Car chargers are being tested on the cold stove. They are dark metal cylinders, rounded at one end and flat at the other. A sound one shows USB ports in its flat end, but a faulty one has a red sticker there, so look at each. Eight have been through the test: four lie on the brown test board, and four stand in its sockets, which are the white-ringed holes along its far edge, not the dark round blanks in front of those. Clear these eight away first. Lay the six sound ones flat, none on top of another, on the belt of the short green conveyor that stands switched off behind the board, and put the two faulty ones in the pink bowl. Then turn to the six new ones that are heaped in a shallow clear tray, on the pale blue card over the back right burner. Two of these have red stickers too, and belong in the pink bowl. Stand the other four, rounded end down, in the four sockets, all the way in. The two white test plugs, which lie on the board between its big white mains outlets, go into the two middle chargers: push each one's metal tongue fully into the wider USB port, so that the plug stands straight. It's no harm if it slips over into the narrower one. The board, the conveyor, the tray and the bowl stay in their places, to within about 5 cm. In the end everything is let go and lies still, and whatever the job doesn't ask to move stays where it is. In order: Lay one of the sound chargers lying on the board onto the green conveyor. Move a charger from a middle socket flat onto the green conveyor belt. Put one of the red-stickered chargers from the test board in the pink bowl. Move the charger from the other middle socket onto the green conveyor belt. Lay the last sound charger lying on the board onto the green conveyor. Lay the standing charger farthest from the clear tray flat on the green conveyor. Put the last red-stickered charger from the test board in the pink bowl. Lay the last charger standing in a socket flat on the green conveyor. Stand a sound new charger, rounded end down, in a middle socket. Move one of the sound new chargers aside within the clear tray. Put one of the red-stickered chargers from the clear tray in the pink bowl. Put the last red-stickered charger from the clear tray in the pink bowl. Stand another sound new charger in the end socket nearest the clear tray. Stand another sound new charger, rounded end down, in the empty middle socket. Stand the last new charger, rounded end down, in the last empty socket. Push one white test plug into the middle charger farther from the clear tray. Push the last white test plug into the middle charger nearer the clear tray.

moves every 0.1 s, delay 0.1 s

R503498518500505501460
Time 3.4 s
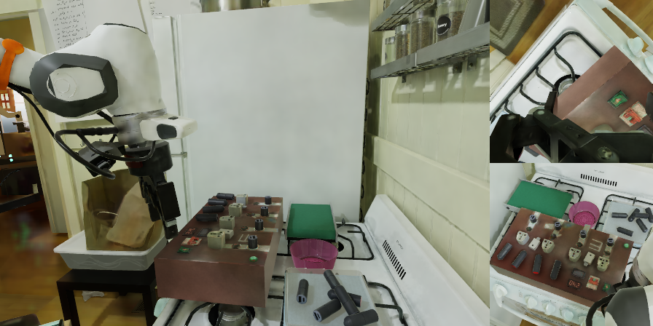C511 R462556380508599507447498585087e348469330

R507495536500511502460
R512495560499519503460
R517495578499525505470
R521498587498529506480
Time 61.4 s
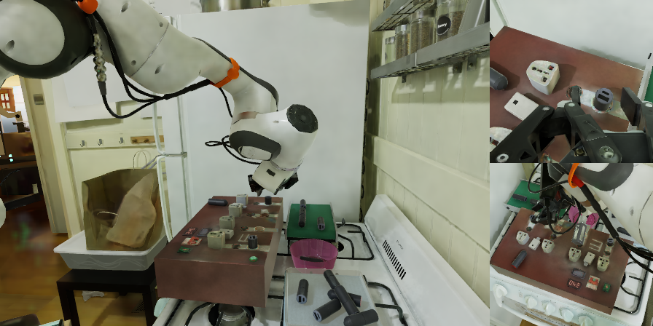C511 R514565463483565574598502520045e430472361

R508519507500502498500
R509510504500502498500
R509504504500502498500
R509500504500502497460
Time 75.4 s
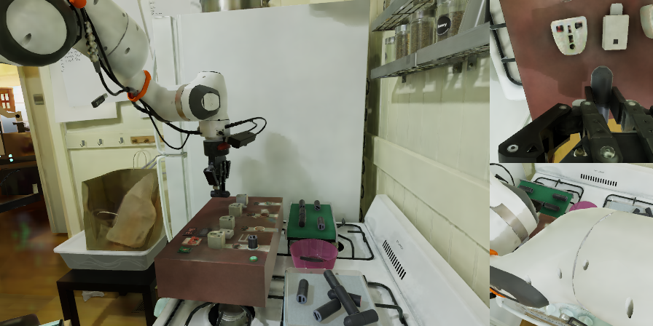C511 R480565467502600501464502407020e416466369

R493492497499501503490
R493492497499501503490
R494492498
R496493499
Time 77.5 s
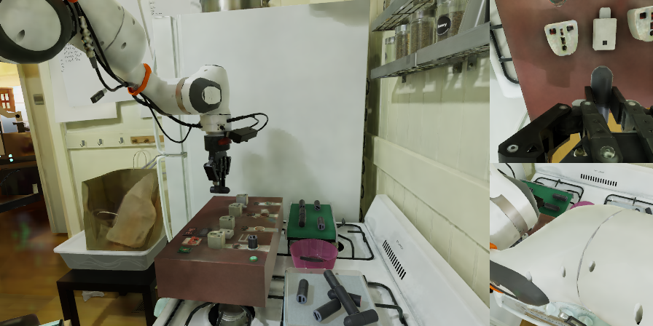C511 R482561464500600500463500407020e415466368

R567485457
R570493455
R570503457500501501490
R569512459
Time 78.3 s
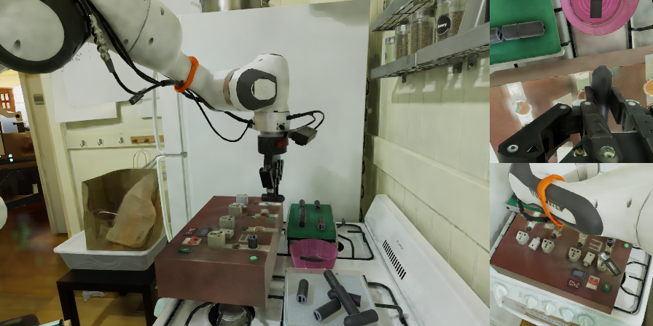C511 R520562435499600501462501408020e428471362

R560557472
R555566478
R541571489
R529572497499499497490
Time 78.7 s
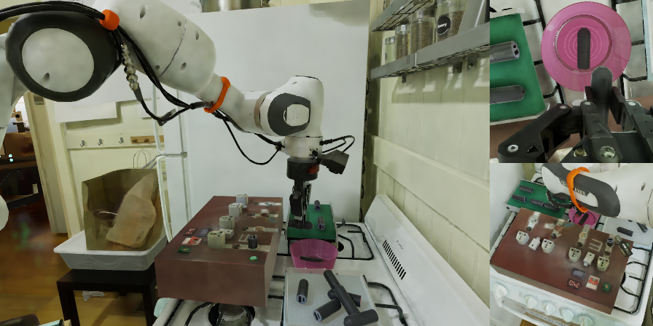C511 R534577424496600501461500408020e439479360

R519557503499499497490
R513541505498499496490
R511522505498499496490
R511509504498499495490
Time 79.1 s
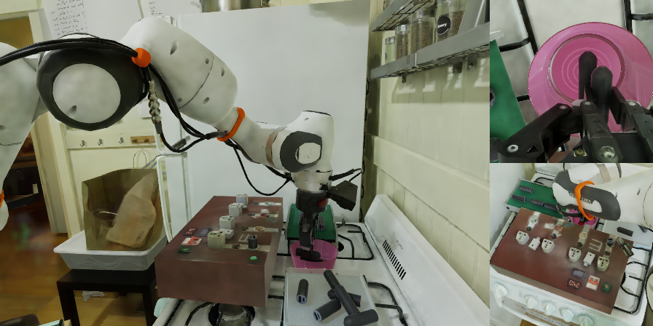C511 R537594423495600502461500408020e446486360

R511502503498500495490
R511501502498500495490
R510502502498500496490
R509503502497500496490
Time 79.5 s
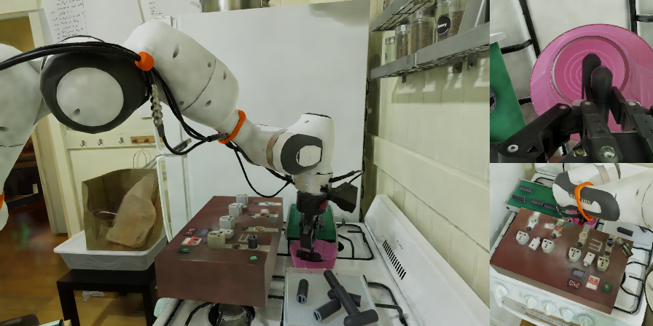C511 R538595424495600503461501408020e447487360

R507504502498500496490
R505504502
R502503501
R501502499
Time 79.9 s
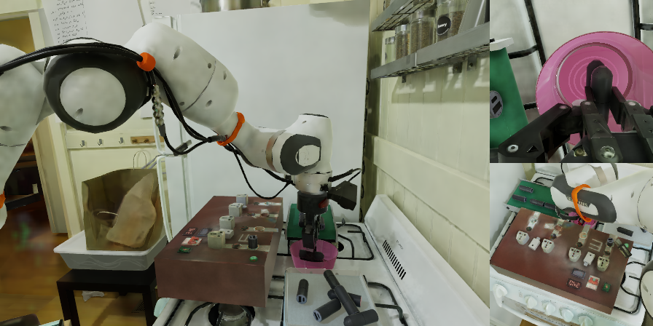C511 R540595424499600501463500407020e447487362

R500502498
R500502498
R500502499
R500502499
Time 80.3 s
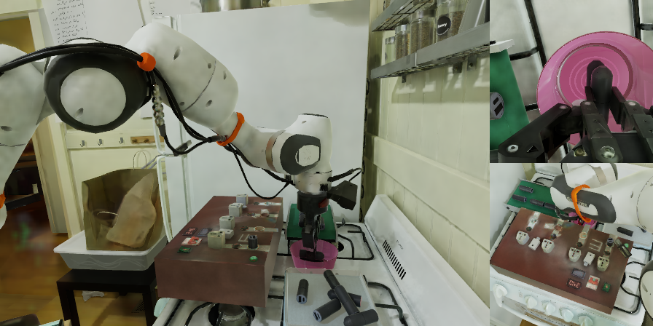C511 R540595424499600501462500408020e447487362

R500502499
R500502499
R500502499
R500502499
R499502500
R499502500
R499502500
R499502500500500501514
R499502500500500501510
R499501500500500501510
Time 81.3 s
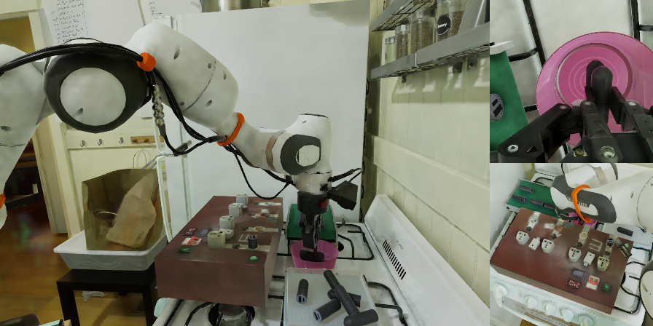C511 R540595424499600500461500408024e447488362

hold
R500478502
R500460501500500499500
R493439497496501494500
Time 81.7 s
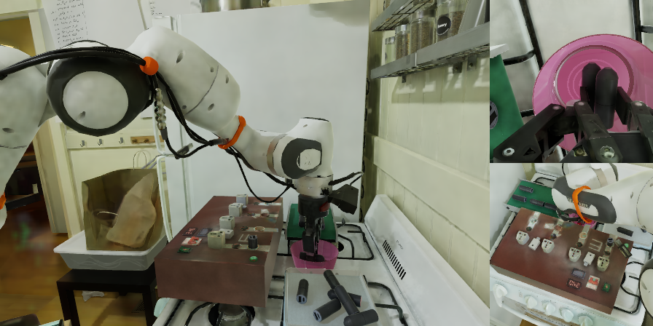C511 R541596424499600501461500408030e447488362

R483422492492503490500
R466420483487505484500
R450425474483506480500
R437440465482507477515
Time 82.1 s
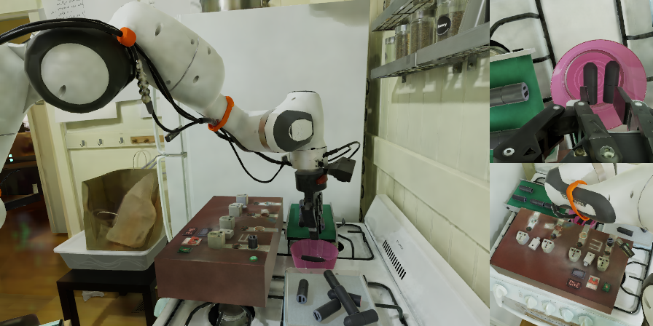C511 R542579424511599496459501409030e439480362

R432452459482508474515
R429463453484509473511
R428470450485509472500
R426476448486508471500
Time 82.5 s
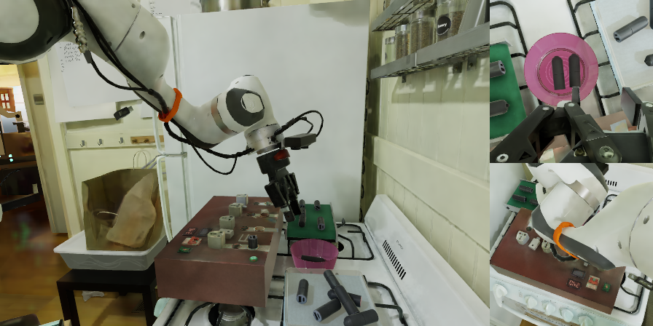C511 R527566418534591477452495412045e417466362

R426479448487507471500
R429484451489506473500
R434488454490505475500
R453489465494504483500
